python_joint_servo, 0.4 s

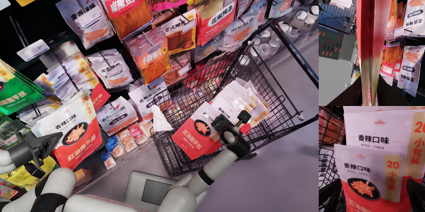R joints 8 -3 35 -119 31 88 5, 439 -320 898, 55 15 -82, -43 -79 -43, 85. L joints 37 58 118 -139 35 -84 -73, 208 201 1303, 73 -45 -52, 39 89 -22, 17. Camera 116 -202 1954, 32 17 -93, 19 -98 -11
right.servo_j([0.140, -0.059, 0.609, -2.071, 0.544, 1.534, 0.082])
right.gripper.move(0.085)
left.servo_j([0.644, 1.016, 2.065, -2.429, 0.607, -1.458, -1.277])
left.gripper.move(0.017)

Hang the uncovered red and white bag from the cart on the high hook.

right.servo_j([0.107, -0.043, 0.604, -1.992, 0.536, 1.538, 0.079])
left.gripper.move(0.010)
